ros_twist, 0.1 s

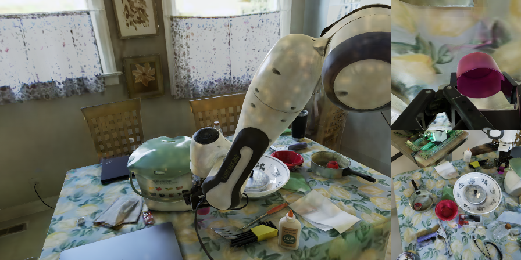R 644 33 62, 30 -22 -93, 57 82 -1, 57. Camera 160 554 629, 64 -68 -37, -75 -66 -7

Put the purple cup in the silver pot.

twist: {linear: {x: -0.080, y: -0.085, z: 0.122}, angular: {x: 0.02, y: -0.02, z: -0.18}}
gripper: {position: 0.016}
